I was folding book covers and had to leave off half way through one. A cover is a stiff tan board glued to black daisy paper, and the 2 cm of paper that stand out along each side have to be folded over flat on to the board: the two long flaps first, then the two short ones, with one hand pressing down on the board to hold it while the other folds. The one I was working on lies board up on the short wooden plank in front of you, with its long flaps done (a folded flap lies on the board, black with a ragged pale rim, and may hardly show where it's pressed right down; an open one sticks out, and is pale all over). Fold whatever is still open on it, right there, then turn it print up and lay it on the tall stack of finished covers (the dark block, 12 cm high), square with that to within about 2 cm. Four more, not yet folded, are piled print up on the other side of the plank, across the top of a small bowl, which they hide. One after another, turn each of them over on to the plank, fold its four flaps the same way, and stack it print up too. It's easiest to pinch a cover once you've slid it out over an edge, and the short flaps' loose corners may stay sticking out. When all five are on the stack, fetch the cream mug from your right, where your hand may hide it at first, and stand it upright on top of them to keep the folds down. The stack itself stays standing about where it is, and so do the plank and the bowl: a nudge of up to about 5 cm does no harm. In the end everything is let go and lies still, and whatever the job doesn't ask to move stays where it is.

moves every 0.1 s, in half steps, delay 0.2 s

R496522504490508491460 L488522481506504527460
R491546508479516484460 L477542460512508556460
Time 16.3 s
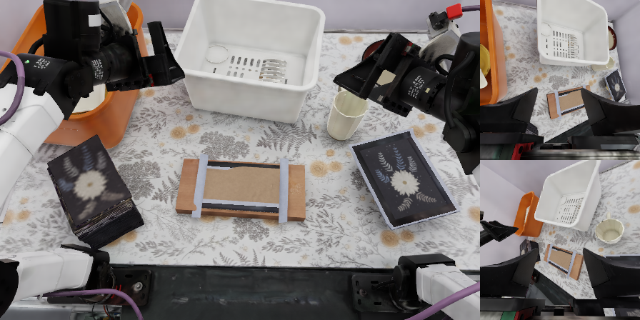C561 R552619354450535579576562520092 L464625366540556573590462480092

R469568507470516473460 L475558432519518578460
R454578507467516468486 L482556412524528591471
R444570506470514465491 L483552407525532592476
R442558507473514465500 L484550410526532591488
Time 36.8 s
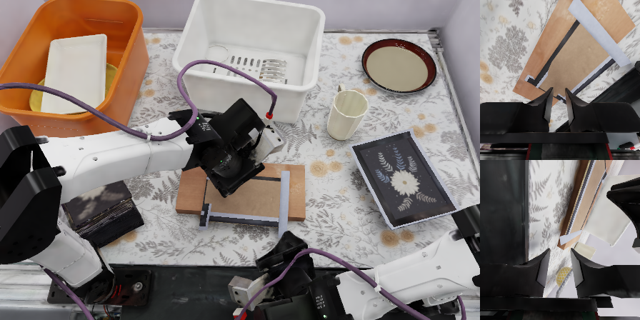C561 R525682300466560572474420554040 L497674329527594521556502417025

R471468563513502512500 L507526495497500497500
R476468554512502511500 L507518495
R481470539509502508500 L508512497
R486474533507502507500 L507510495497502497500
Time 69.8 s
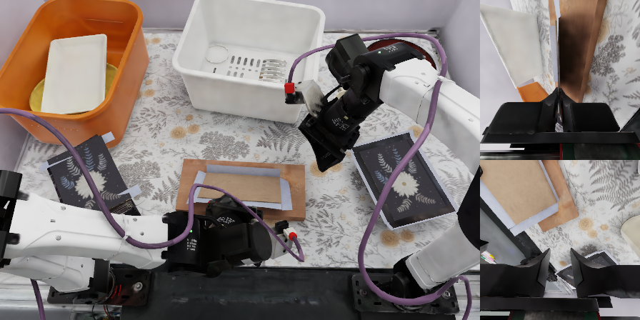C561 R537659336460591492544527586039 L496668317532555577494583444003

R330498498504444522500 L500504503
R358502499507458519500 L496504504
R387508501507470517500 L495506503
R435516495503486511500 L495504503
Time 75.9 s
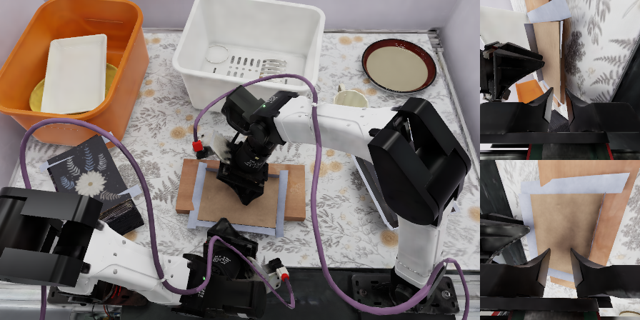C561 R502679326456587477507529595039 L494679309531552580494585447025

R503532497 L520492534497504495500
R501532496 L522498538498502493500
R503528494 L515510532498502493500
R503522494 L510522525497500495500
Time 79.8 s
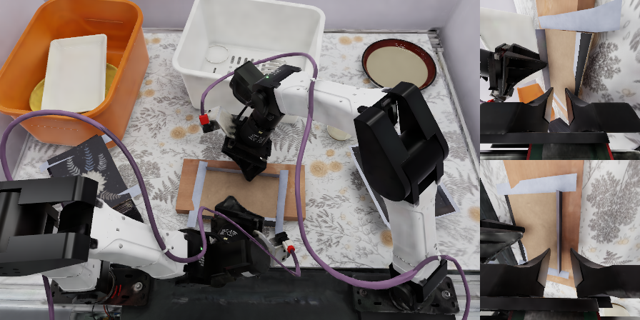C561 R504679341456587478511529595039 L498678321532551580496585448025

R498474482504506501500 L496528496496500502500
R497466476503506500500 L493528493495500503500
R492468476506506503500 L491530492493502505500
R489476477507506504500 L490532491492502506500
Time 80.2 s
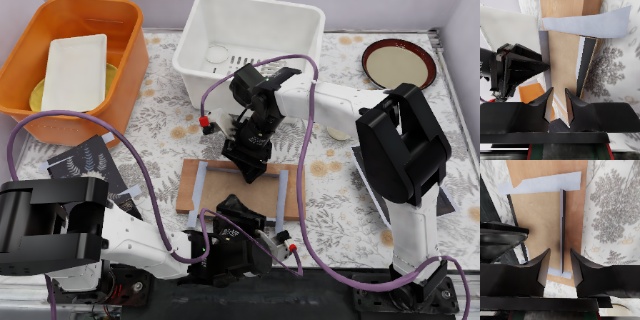C561 R504678338456587478511530595039 L499678322532547582498587450025

R495494479506504503500 L490528491492502506500
R495504482506504503500 L490524491491502508500
R501520484500504497500 L485524489491502510500
R509534487495504493500 L480522490491502513500
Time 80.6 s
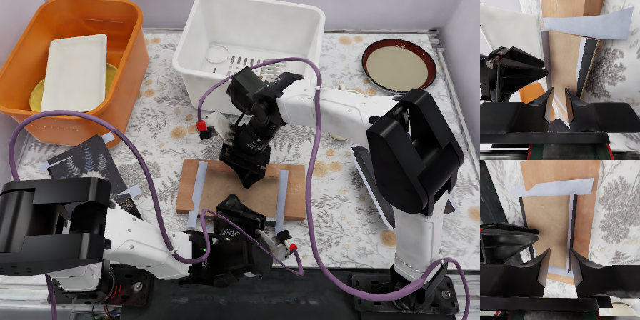C561 R503677334454587480510528595039 L499678322532547582499587451025

R507496498498506496500 L474496487491498513500
R503462505501508499500 L466470483491494513500
R496460496503508500500 L450462460493496510500
R491460486506510503500 L442456442500498506500
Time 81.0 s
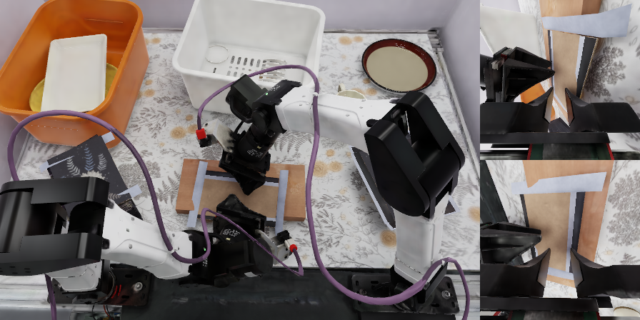C561 R503679332455587479510529595039 L497678321530551581495585448025

R487472475507506504500 L426476439504512514500
R489486464506504503500 L404496452506524527500
R497508476 L375510472509524532500
R502522491501504499500 L366510479510524533500
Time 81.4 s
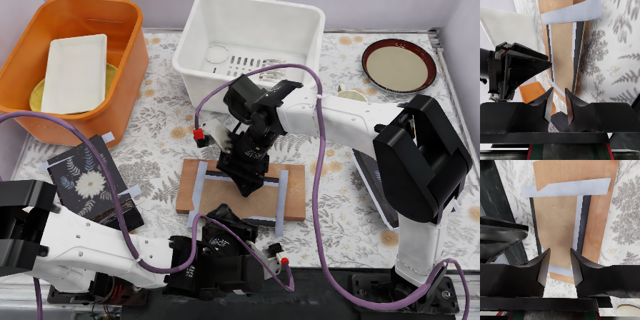C561 R502675327454586479510529595039 L491673312535554577490583446025

R505518507501506499500 L395510476510522519500
R505514510501506499500 L418516478509520508500
R505510510501506499500 L461534489507516501500
R506510508501506499500 L496546502504512496500
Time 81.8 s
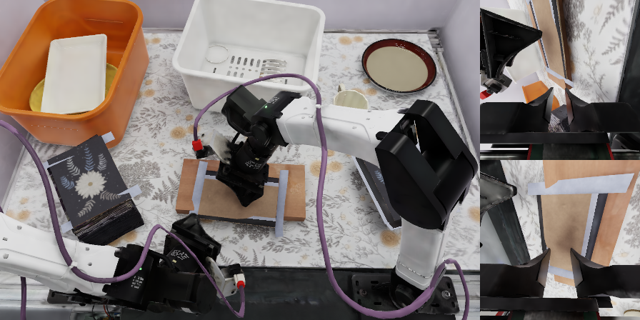C561 R502677325455586478509529595039 L477674307542556572477583449025

R505508510501506499500 L515540522507508498500
R503508508501506499500 L527530532508508500500
R503506508501506499500 L525512538507506498500
R503506508501506499500 L525502538505506497500
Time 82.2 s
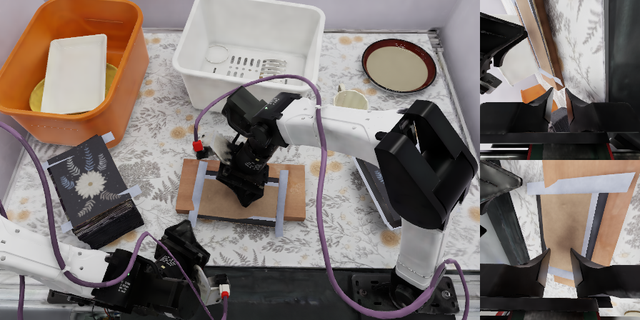C561 R502678324455586478509530595039 L474682309542556571472583451025

R503506508 L519494533504504496500
R503504508 L513498528504502498500
R503504508 L503502521504500501500
R505504507 L494504516504498504500
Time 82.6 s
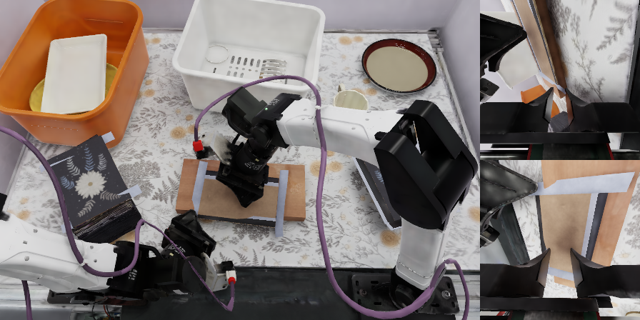C561 R502678324454586478510530595039 L477682315542555572474583451025

R506502505 L492504509
R504502504 L493502505
L495502503
L493502502
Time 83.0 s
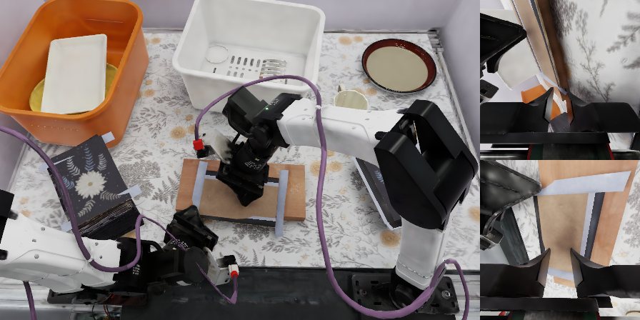C561 R502678325454587479512529595039 L477683317541556573473583451025

L493502502
L493502502
L493502502
L496500502
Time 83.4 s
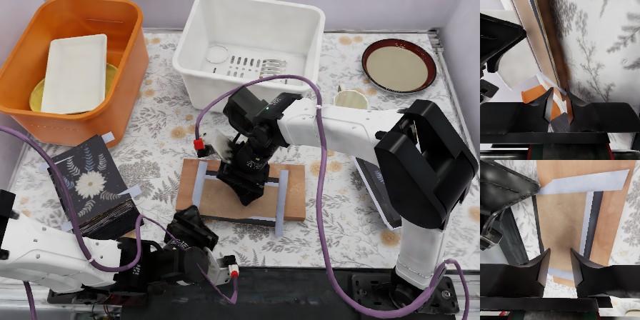C561 R502678325454587480512529595039 L477683317541555573473583452025

L496498502
hold
hold
hold
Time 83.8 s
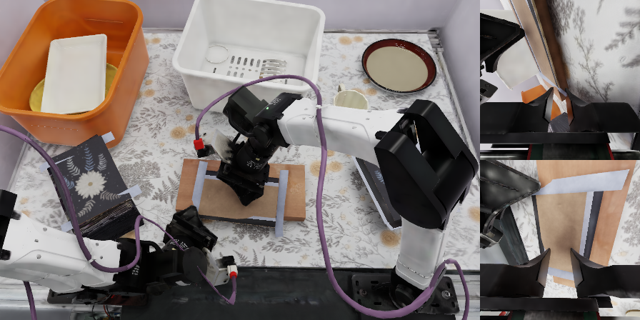C561 R502678325454587480512529595039 L476684317541555573472583452025

hold
hold
hold
hold
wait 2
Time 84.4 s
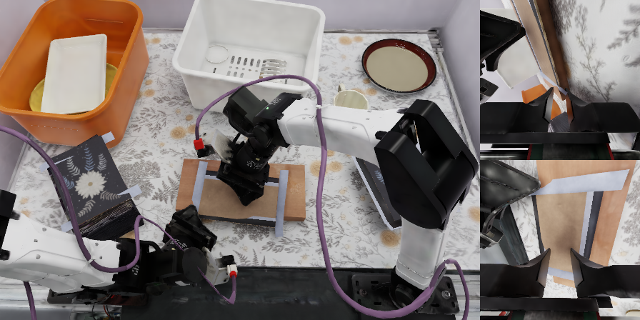C561 R502678325454587480512529595039 L476683317540555573473584452025

hold
R497510500 L497490500497502506500
R496522502 L493476499498502511500
R497526500 L506460500497504506500
R497530500 L524448500499504499500
R500526500 L550454507500504492500
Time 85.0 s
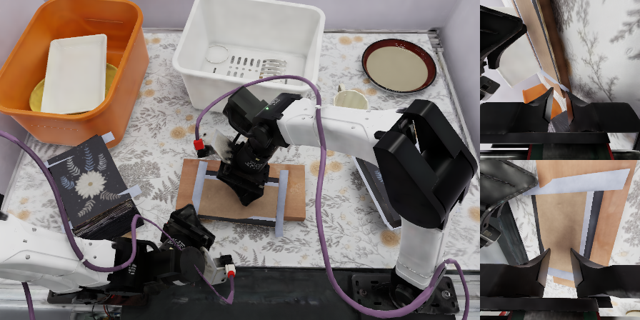C561 R502679326455587479512529595039 L475681317540555573472583453025

R501526499 L570460512499504486500
R501528499499498499500 L579472517498502485500
R503530497 L584480516498504485500
R501524496 L577492513498504485500
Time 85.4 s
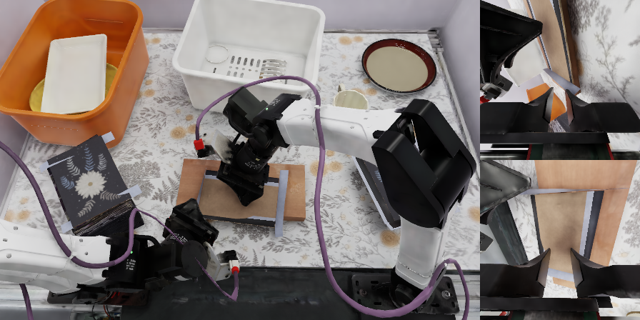C561 R502679326454587479512529595039 L479676319540554574473584454025

R501520496 L570500509498504485500
R504516496 L538516502495504493500
R507510493497498495500 L508532500495504503500
R507484495500500494500 L500508494490504505500
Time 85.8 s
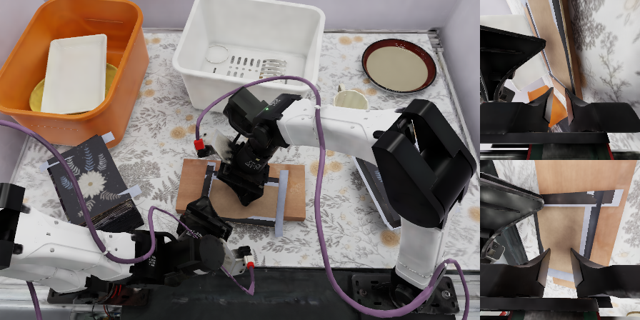C561 R502679326454586479512529595039 L484679321539554575472584454025

R507458498503500497500 L494494489486504509500
R520450505514504494500 L489478482474500499500
R530442511527508494500 L492464476464494484500
R543442515545514500500 L494460473450488460500
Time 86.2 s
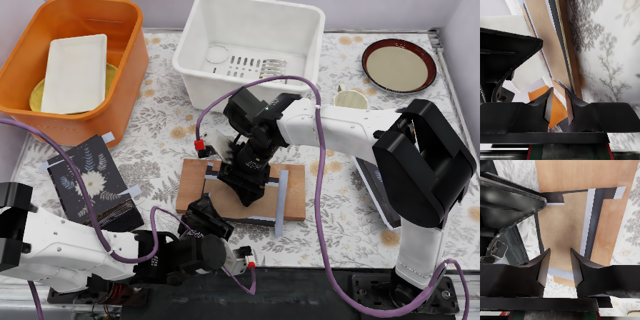C561 R504679325457588478514530594039 L482678320538556574470583453025

R557450511560518505500 L491468468438484450500
R571468502564520503500 L484480467430482446500
R567476501567520506500 L487482464427484443500
R562482497571518505500 L493478469427480443500
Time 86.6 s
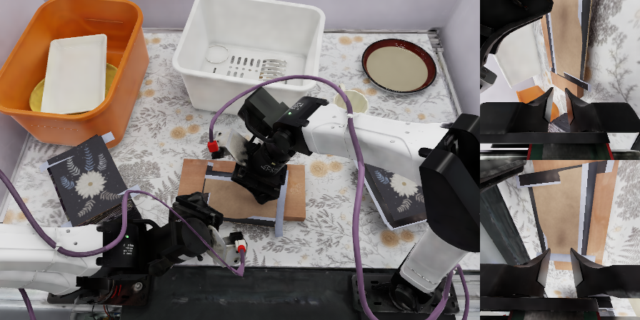C561 R515673323459591499521510597039 L479670319546559566494576435025

R565484494574516502500 L500470473427478440500
R553482489576510496500 L512472484427470453500
R543480488577506489500 L522476493427466464500
R525482487575500479500 L538486499431466481500
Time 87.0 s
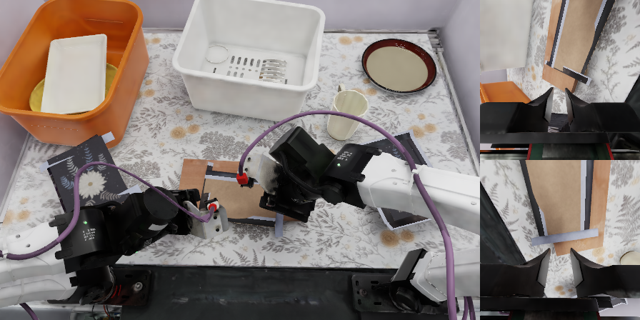C561 R528674317461588527523481595039 L474666320552563558526553419025

R518488486571498469500 L548496503435468495500
R494476492572496470500 L557504502437472505500
R477464493572496476500 L561504504440474510500
R471464490575494479500 L570502506441472509500
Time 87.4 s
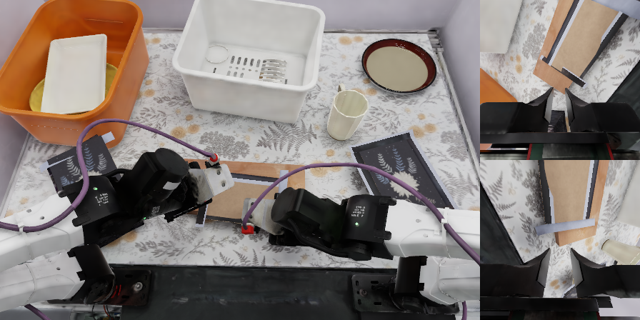C561 R529673310468581549508450586039 L478666323542578546542528414025

R464458486578492484500 L574504504442472507500
R456472477575486492500 L583506515448472502500
R451486467569480500500 L591512525454474497500
R454520486544482507500 L566536519470484495500
